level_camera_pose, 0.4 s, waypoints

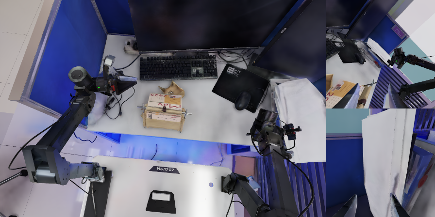R 522 721 113, 90 43 1, -43 90 -1, 39. L -106 609 297, 99 -1 12, 8 -69 -72, 39. Camera 906, 1 96 30, 100 -1 0
R631680278590543501457590499039 L474652324599499512508431428039

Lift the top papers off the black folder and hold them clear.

R631683278592538503462593499040 L474652324599499512508431428040
